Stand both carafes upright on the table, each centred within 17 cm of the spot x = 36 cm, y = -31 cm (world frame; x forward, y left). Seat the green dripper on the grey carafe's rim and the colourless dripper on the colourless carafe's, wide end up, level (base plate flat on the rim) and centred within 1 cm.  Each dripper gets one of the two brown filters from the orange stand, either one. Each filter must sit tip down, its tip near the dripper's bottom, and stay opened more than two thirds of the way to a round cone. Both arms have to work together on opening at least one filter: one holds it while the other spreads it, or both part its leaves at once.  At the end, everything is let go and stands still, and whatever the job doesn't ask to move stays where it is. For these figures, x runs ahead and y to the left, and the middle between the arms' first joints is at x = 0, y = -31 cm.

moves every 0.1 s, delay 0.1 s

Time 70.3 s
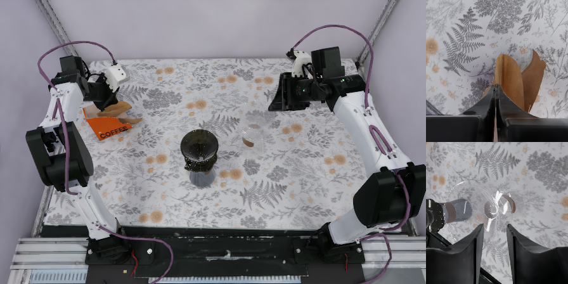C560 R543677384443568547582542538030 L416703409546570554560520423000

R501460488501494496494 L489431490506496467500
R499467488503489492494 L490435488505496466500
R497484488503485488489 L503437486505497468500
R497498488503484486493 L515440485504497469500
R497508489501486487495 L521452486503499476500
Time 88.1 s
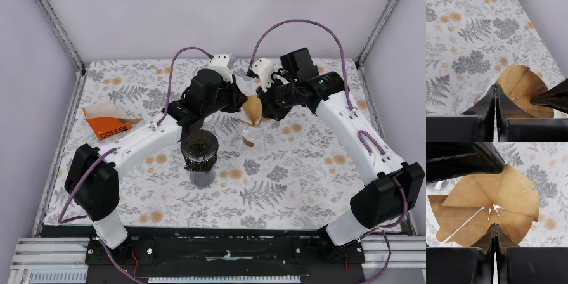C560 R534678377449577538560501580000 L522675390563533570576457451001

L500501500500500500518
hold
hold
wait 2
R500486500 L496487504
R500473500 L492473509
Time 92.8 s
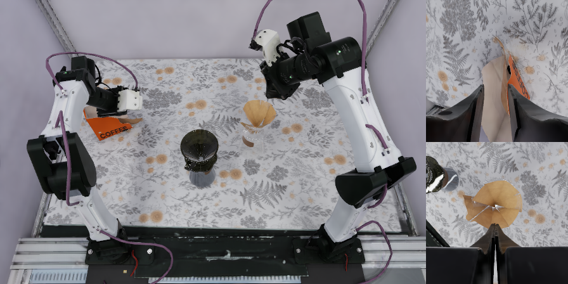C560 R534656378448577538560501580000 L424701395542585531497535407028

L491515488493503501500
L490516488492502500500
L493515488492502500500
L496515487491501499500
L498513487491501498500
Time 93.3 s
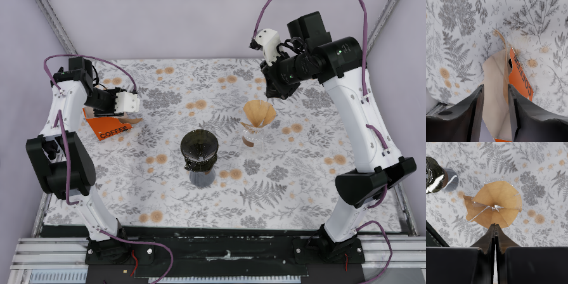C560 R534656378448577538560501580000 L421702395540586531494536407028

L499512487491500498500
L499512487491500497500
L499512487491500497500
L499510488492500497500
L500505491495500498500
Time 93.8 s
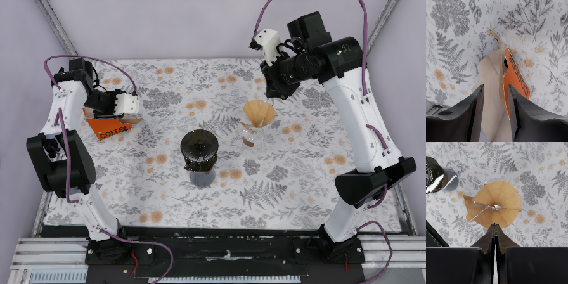C560 R534656378448577538560501580000 L420705393541587526494531405028

L502500495
L503497498
L503497500
L502496501
L502496502
L502496502
L502497502
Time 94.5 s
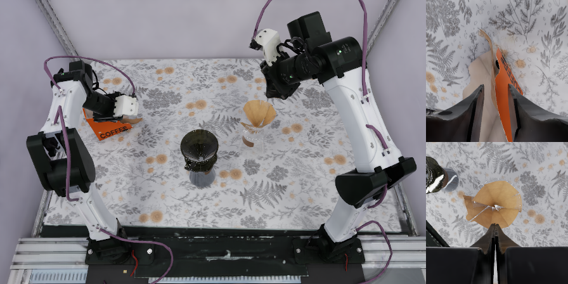C560 R534656378448577538560501580000 L420706392541588524494529404028

L502497502
L501497501
L501497501
L501497500
L501497500
L501498500
L500498500
L500498500
L500498500
L501498500
L503509505
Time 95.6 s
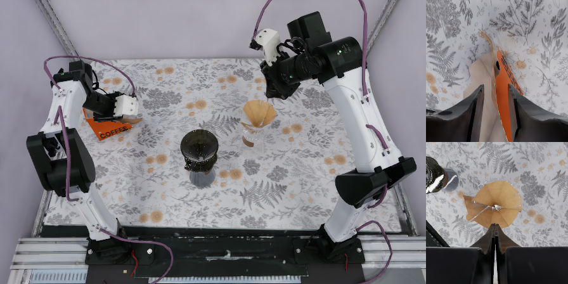C560 R534656378448577538560501580000 L421705392542587524494529405028

L504518509
L504522511
L507529509
L508534506496499499500
L507536504495499499500
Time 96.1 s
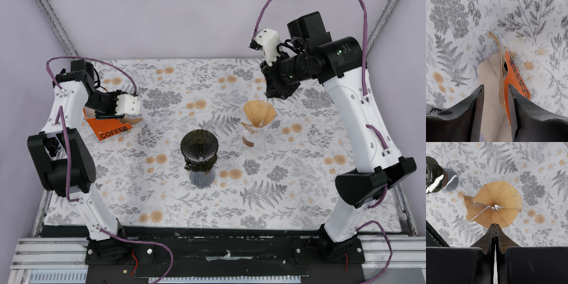C560 R534656378448577538560501580000 L422706395542587528493533406028

L505533504495498499500
L504531503495498500500
L504530502495498500500
L505531501495499500500
L504531500495499500500
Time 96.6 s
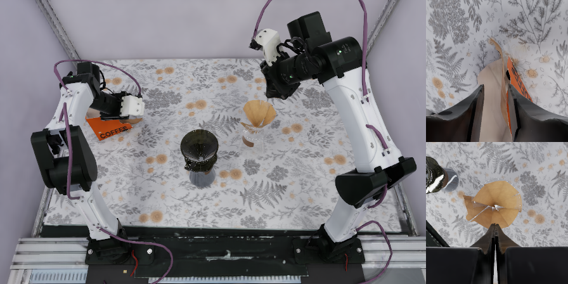C560 R534656378448577538560501580000 L424709397542586528493534406028

L503531499495498500500
L502529499495498500500
L501527499495498500500
L501524499495498500500
L500524498494499500500
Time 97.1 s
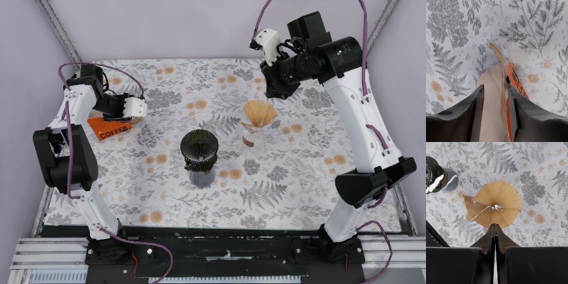C560 R534656378448577538560501580000 L425712397542586529494534406028

L500524497494499500500
L500524497494499500500
L500520497495499500500
L500513497497499501500
L499504499
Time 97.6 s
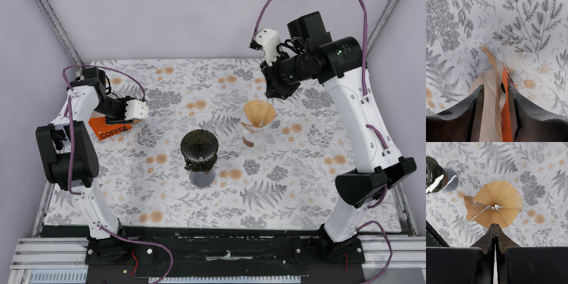C560 R534656378448577538560501580000 L425718397543587524495529405028

L499500500500499501472
L498498500500500501472
L498498500500500501481
L498499499
L498499499
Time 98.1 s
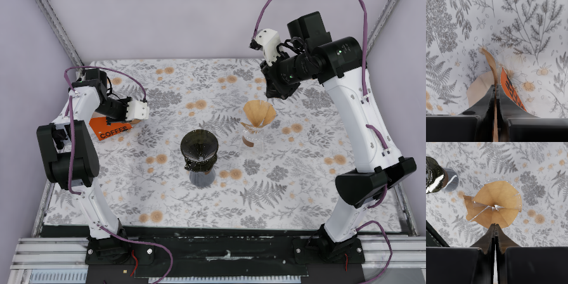C560 R534656378448577538560501580000 L426718397543587525495530405001

L498499499
L498499500
L498499499
L498499500
hold
L499498501
L499498501
L500498501
hold
L501498501
L501498501
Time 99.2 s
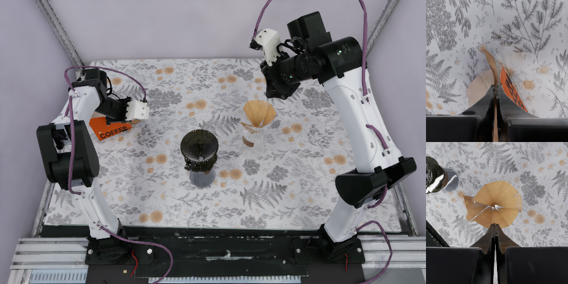C560 R534656378448577538560501580000 L425718397541588525495529405001

L501498501
L501499502
L501499502
L501499502
L501499501
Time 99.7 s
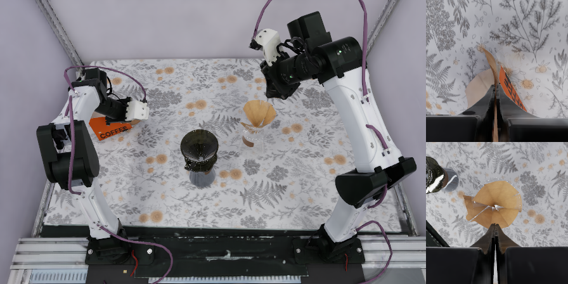C560 R534656378448577538560501580000 L425718396541588524495529404001

L501499501
hold
hold
hold
hold
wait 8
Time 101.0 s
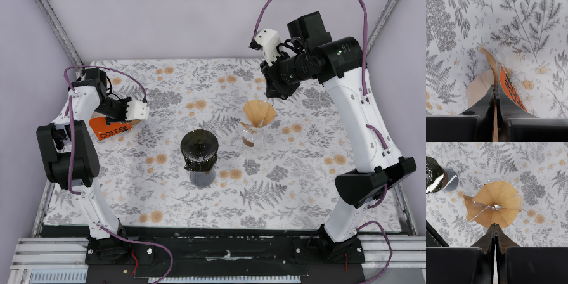C560 R534656378448577538560501580000 L425718396542587524494529404001

hold
R490493491503501503500 L499492502500497496500
R479486483507501507500 L497484504500494493500
R471480476510502510500 L496477505500492490500
R465479474513503514500 L492474502498489487500
R463481478515505516500 L491474499496487484500
R465489485513506515500 L493476497495487484500
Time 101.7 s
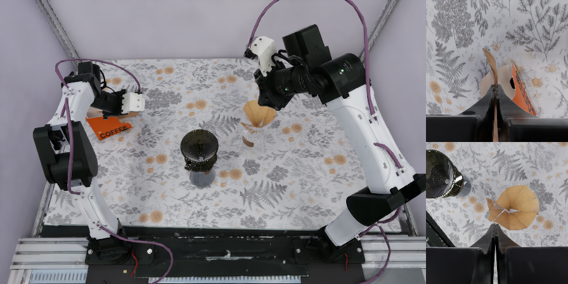C560 R526651366441568543559500580000 L424709400548582531503534406001

R462496488514507515500 L494476497494487482500
R461500491514507516500 L495476496494486481500
R463504491514508516500 L495477496494487481500
R462500491515508518500 L493476497494486480500
R461496491517509519500 L492474498494486479500
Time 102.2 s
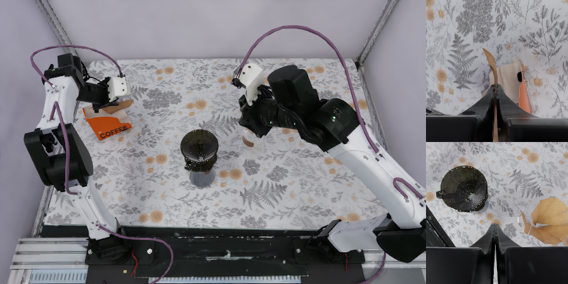C560 R514655354433554551560499580000 L420698402557572539522532408001

R466494494515509518500 L493478498494487481500
R469494495514509517500 L491476498493486478500
R472493498513509517500 L491474498493484476500
R478494499511508514500 L488470499493483473500
R482494499509507512500 L486467498494482472500
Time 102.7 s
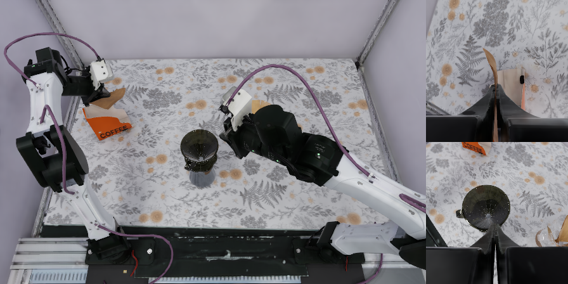C560 R503658347428538558562498578000 L416688403564560548541526412001

R490490505506507510500 L487464498495482471500
R495491507504506508500 L488464497495482471500
R497494507503505506500 L503462491497485476500
R498497505502503504500 L517458484499487480500
R498499504501503503500 L526459479500491485500
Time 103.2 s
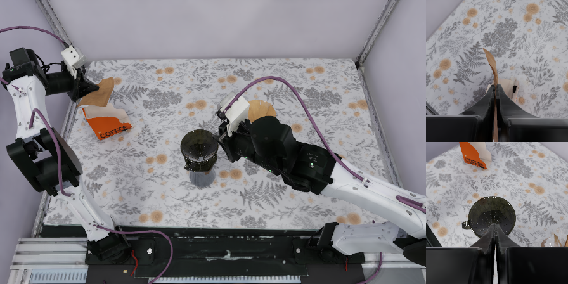C560 R500656346428530563565498576000 L411678402568544559563507423001

R498500503501502503500 L532461478502493490500
R499501502501502502500 L536469480502496493500
R499501501 L541481478499497495500
L531488484498498496500
L527488484499496498500
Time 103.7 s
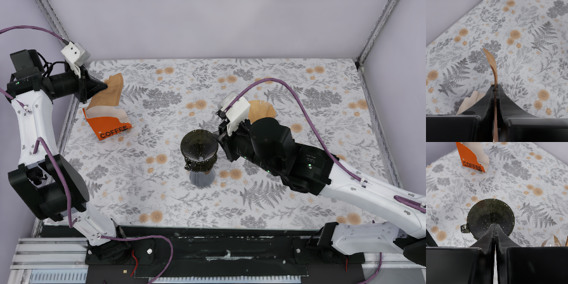C560 R500656347429528565567499574000 L424665393569535564567502426001

L525489484498495499500
L530491480497494500500
L525490484498495500500
L524490484499494501500
L523492485498493500500
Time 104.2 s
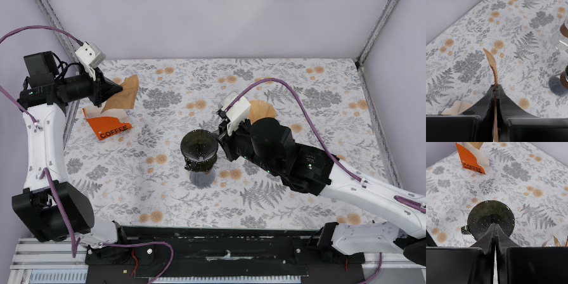C560 R500655347429527565567499574000 L438659386570533563566501425001

L527493483497493500500
L523494486498494500500
L522491487499493501500
L522493487498492500500
L526493485498491500500
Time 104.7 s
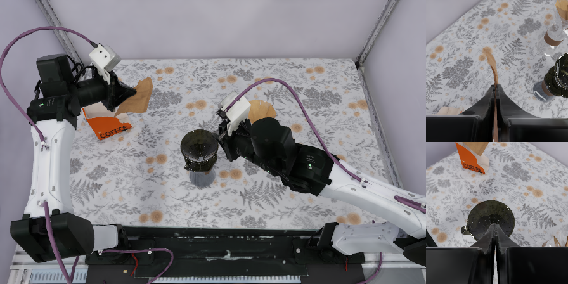C560 R500655347429527565567499574000 L450653379570533563567501425001

L521495488498492500500
L519492489499491500500
L519492490499490500500
L525490488499490500500
L520491491499491500500
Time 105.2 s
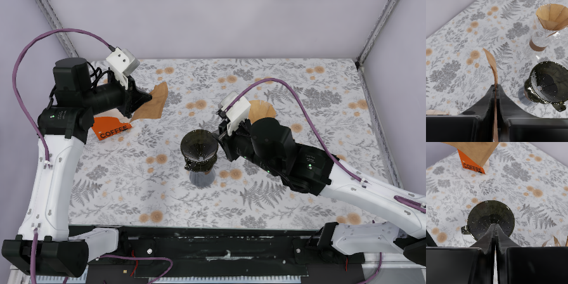C560 R500655347429527565567499574000 L462649371570534563567500426001

L518488492500490500500
L518487492500489500500
L524482489501489500500
L518481490502490499500
L515479491502488498500
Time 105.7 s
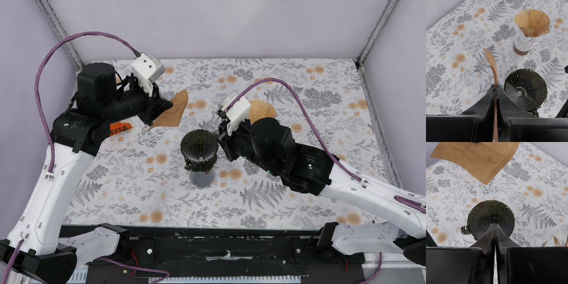C560 R500656347429527565567499574000 L477646363571536561566499424001

L516480492502487498500
L523479488501488498500
L518482492501489498500
L514497498501488499500
L513514501500487499500
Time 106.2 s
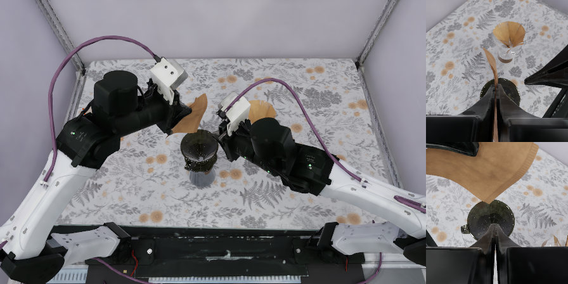C560 R500656347429528565567499574000 L488639354570534562566500425001

L510528504500488500500
L505534506501490499500
L496519512503489497500
L494510514505490495500
L497504513506491493500
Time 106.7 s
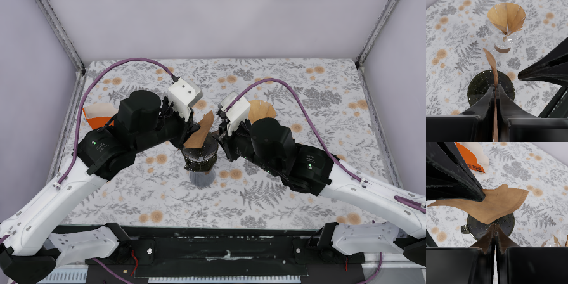C560 R500656347429528565567499574000 L492652352567540563569500427001

L498508512505492494500
L498508511504493495500
L498504511504493495500
L498502510504494495500
L497502510504494496500
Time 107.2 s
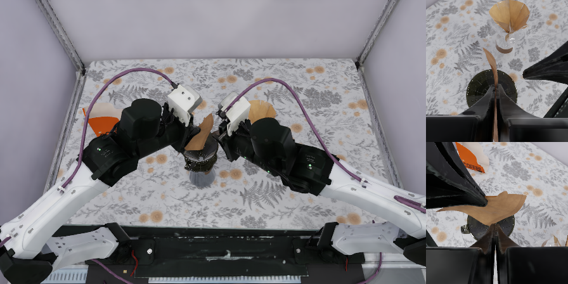C560 R500656347429528565567499574000 L492657352566539564570500428001

L497503510504494496500
L497502510504493496500
L497503510504493496500
L497501510504494496500
L497499509503494496500
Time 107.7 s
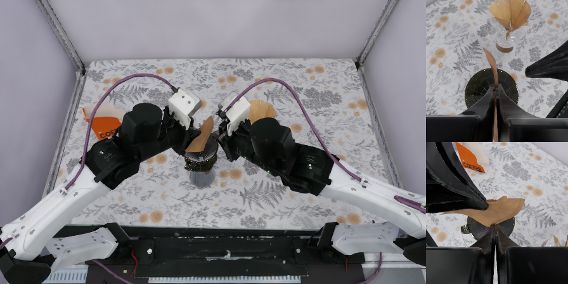C560 R500656347429528565567499574000 L492660352566538564570500428001

L497497509503494496500
L497496509503494497500
L496497509503494497500
L496497509503494497500
L496497509503494497500
L497497508503494497500
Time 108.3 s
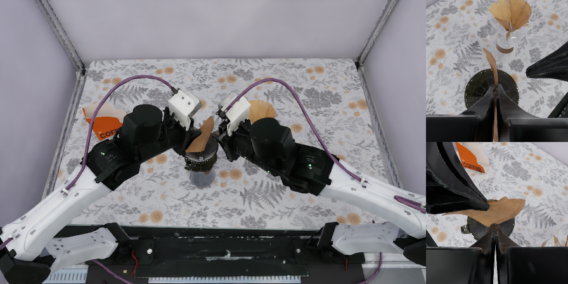C560 R500656347429528565567499574000 L492660353566537565570500429001

L497497507502495498500
L498497505501497498500
L499498502
hold
hold
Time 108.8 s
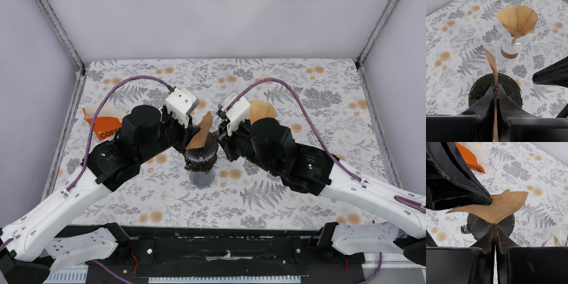C560 R500656347429528565567499574000 L491659355564533569573499432001

L500502499
L500502499
L500502499
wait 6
L497508498
L496515497
L495518496
L497513497
L500504499503500498500
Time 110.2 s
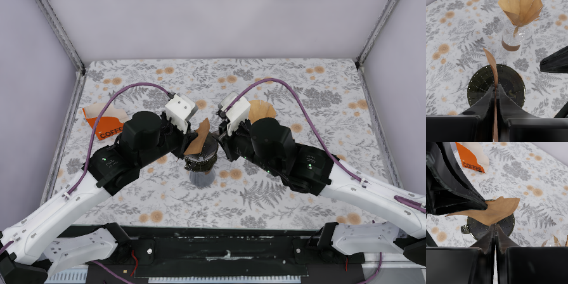C560 R500656347429528565567499574000 L489666353563536569574499432001

L500500500503500498500
L501498501
L502497501
L502497501501500499514
L502498501501500499509
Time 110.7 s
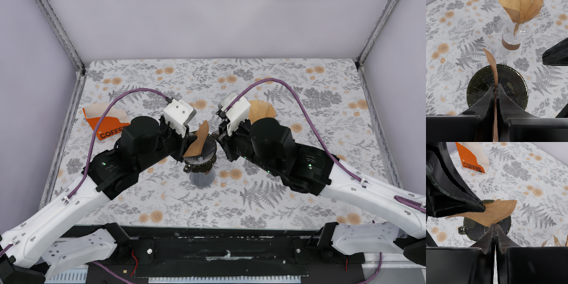C560 R500656347429528565567499574000 L489667353563535569574499432002

L502500501501500499509
L502501501
L496504494
L489506487
L484507480501501499506
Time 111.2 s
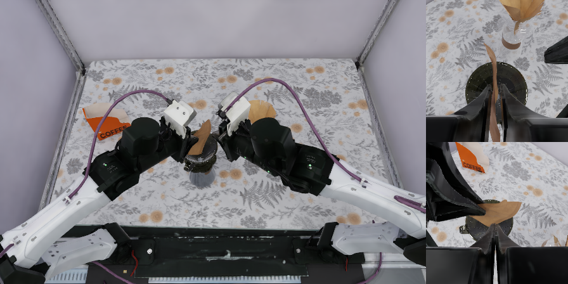C560 R500656347429528565567499574000 L488668352563535569574499432010

L482508477501501499506
R487501508499500499500 L485510479
R476502515497500498500 L488515482
R468504520497500497500 L491516486497500503500
R469515520496500495500 L494516488497500504500
